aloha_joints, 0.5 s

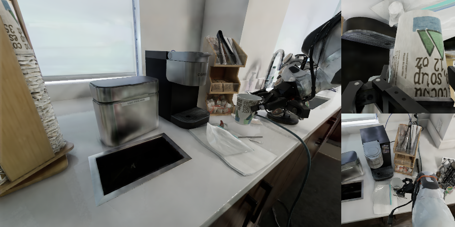R joints 10 0 -39 -143 81 119 -139, 514 -68 139, 58 67 -47, -76 66 -1, 82. Camera 270 487 329, 74 -53 -42, -57 -82 4
[0.172, 0.000, -0.676, -2.490, 1.422, 2.083, -2.430, 0.92]

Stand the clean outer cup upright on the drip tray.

[0.250, 0.140, -0.590, -2.350, 1.613, 2.154, -2.378, 0.93]
